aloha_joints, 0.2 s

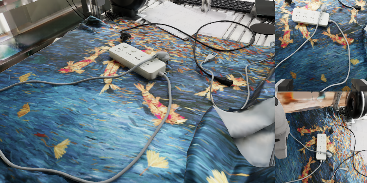R joints -2 -21 2 -153 1 132 49, 391 -1 297, 1 1 -100, -10 -100 -1, 78. Camera 87 -327 427, 63 44 -65, 54 -84 -5
[-0.031, -0.374, 0.026, -2.678, 0.022, 2.311, 0.860, 1.00]

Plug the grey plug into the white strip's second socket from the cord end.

[-0.040, -0.257, 0.038, -2.624, 0.017, 2.364, 0.891, 1.00]
